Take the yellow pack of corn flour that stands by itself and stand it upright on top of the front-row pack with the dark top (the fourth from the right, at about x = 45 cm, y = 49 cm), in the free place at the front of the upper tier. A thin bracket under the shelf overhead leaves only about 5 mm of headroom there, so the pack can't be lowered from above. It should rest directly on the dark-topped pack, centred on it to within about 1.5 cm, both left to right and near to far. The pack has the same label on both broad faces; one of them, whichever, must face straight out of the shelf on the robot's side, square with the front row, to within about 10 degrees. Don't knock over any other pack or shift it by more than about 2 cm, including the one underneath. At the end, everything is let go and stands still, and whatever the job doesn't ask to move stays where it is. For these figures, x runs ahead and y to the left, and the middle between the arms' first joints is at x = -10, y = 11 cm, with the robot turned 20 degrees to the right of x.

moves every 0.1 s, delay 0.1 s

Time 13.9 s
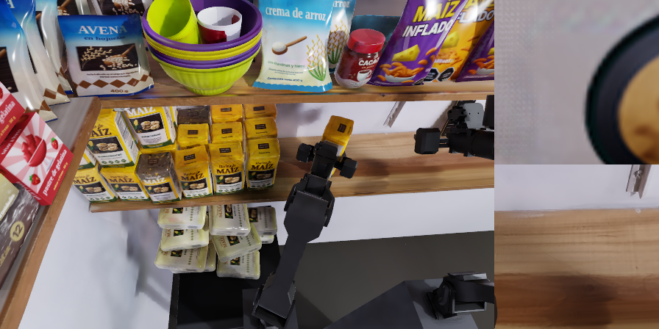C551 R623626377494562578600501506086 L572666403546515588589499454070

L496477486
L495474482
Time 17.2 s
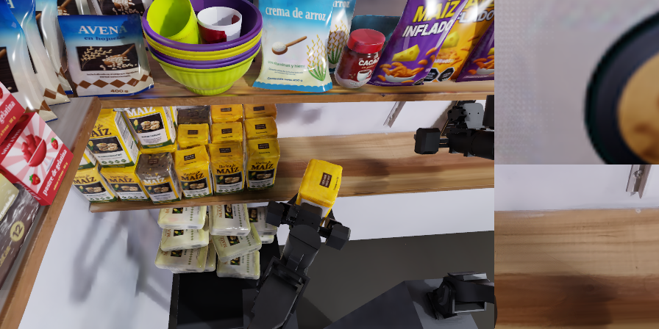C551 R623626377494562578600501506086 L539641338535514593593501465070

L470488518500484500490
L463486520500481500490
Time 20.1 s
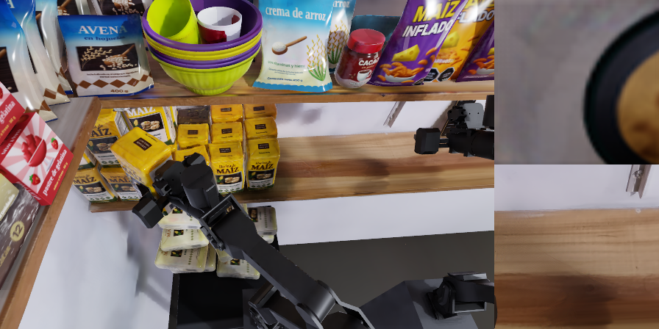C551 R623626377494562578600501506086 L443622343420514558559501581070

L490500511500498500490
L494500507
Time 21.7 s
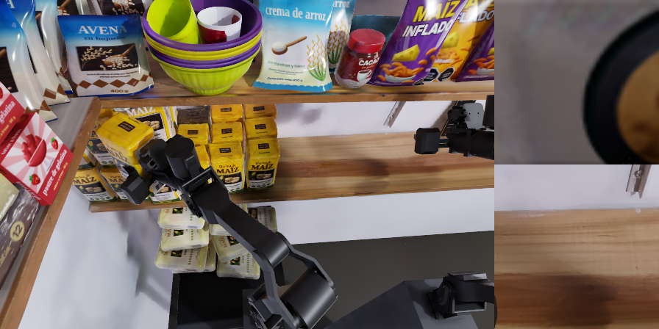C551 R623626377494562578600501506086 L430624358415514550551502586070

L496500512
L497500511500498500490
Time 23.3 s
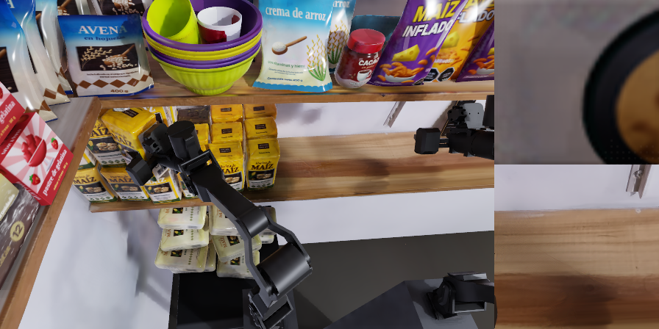C551 R623626377494562578600501506086 L429625370414514550551502586070

L499500504
L500501502
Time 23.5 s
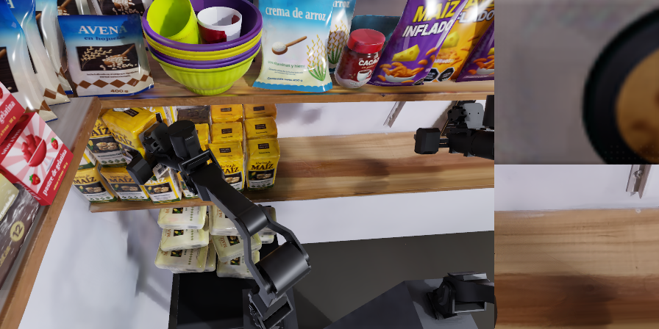C551 R623626377494562578600501506086 L429626371415514550551502586070

L500504501
L500505500
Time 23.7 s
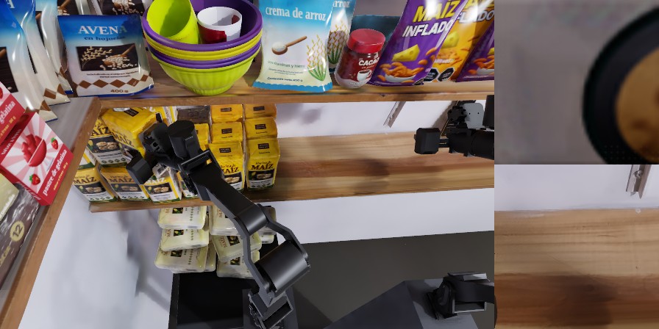C551 R623626377494562578600501506086 L429626371415514550551502586070

L500506500
L500506500
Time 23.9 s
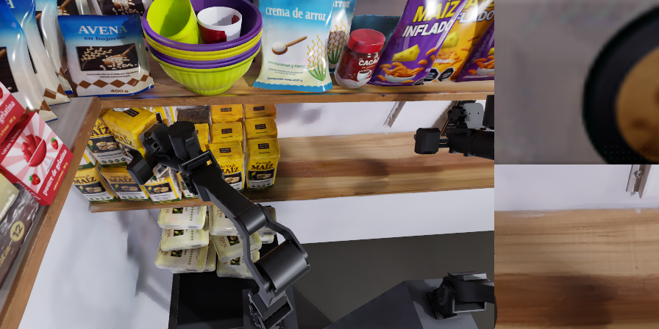C551 R623626377494562578600501506086 L429626371415514551551502586070

L500505500
L500505500
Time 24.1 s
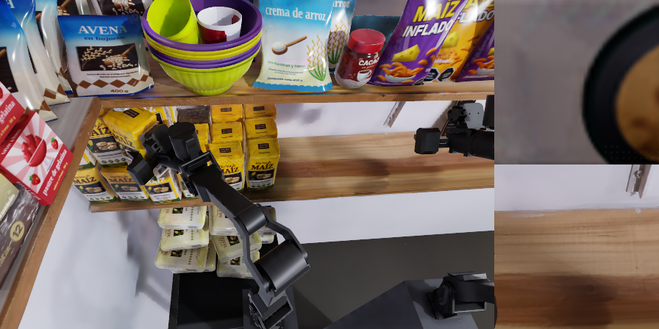C551 R623626377494562578600501506086 L429626371415513551551501586070

L500503500
L500503500
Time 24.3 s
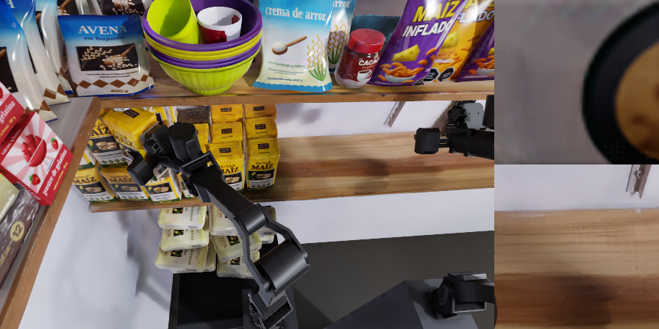C551 R623626377494562578600501506086 L429626371415512551551501586070

L500503500
L500503500
L500503500
L500503500
L500503500
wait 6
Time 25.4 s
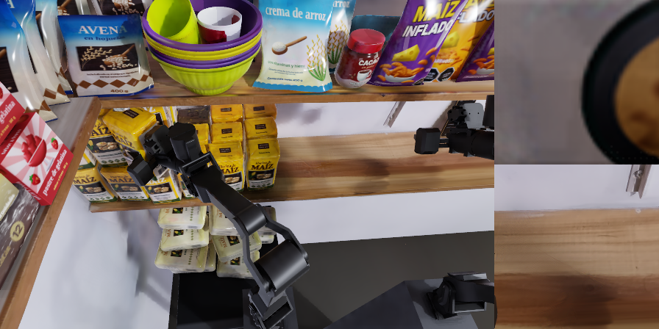C551 R623626377494562578600501506086 L429627371415512551551501586070

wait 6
L500500500499500500517
L500499500500500500517
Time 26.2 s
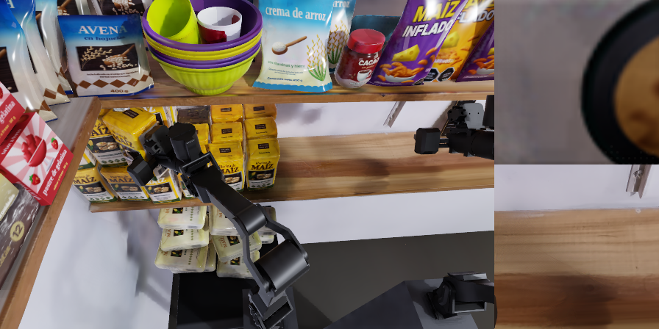C551 R623626377494562578600501506086 L429627371415512551551501586070

L500499500500500500516
hold
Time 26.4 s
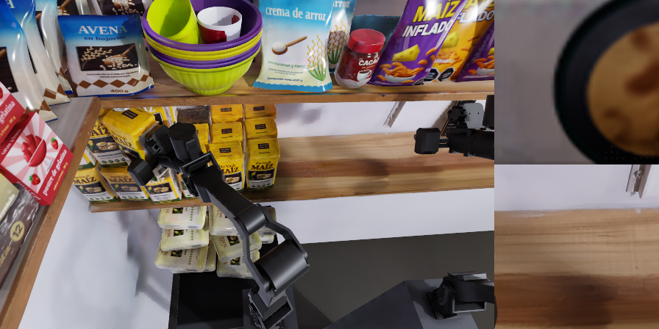C551 R623626377494562578600501506086 L429627371415513551551501586086

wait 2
L503502498
L507504496
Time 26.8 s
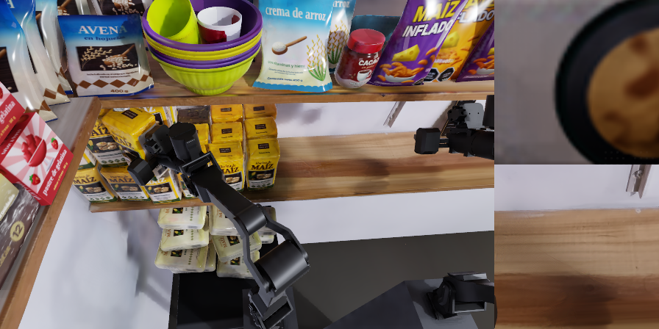C551 R623626377494562578600501506086 L429626371415512551551501586086

L508505495500501500500
L509505496
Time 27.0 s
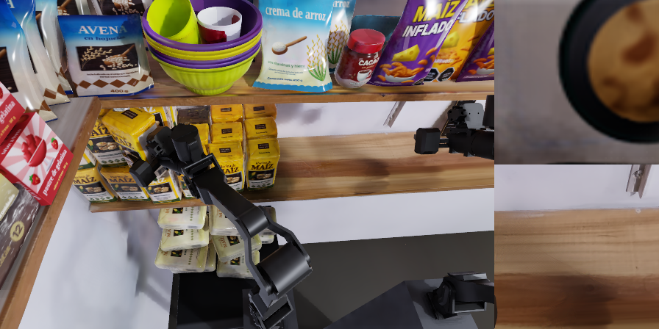C551 R623626377494562578600501506086 L431627371415512551552501586086

L509506494500502500500
L511508494
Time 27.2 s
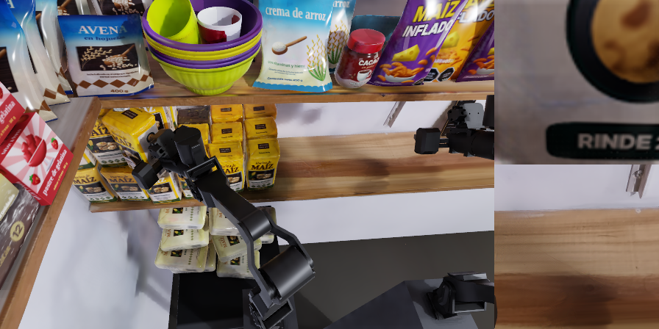C551 R623626377494562578600501506086 L432628369415512552552501585086

L510508494
L510510494500501500500
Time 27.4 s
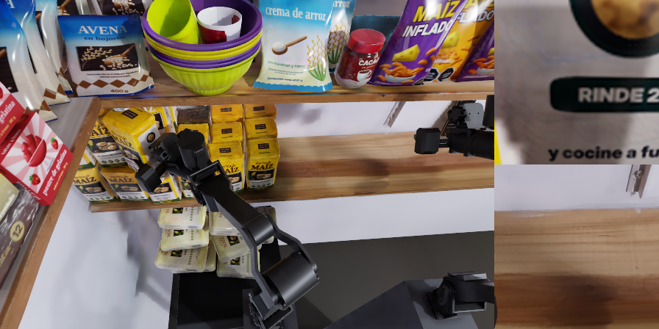C551 R623626377494562578600501506086 L435629368416512553553501585086

L508511494
L507511496
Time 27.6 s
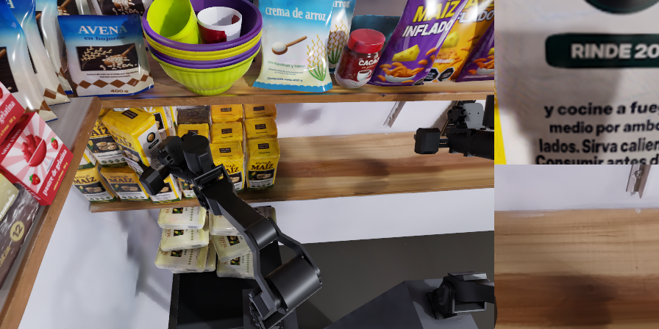C551 R623626377494562578600501506086 L437631367416512553554501584086

L504512498500501500500
L503514500
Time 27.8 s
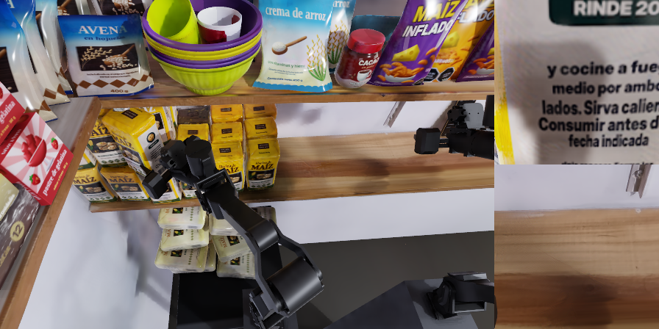C551 R623626377494562578600501506086 L438634366417512554554501584086

L501514500
L500513501
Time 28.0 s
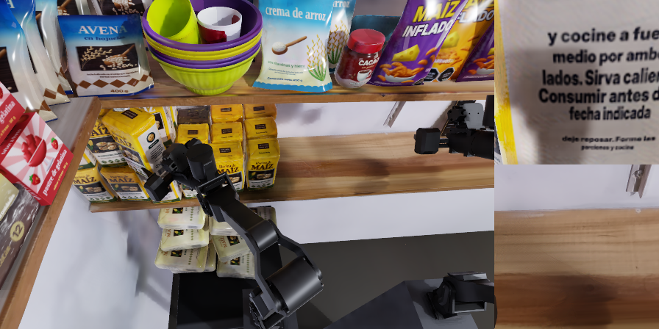C551 R623626377494562578600501506086 L438636366417512554555501584086

L500509501
L500506501
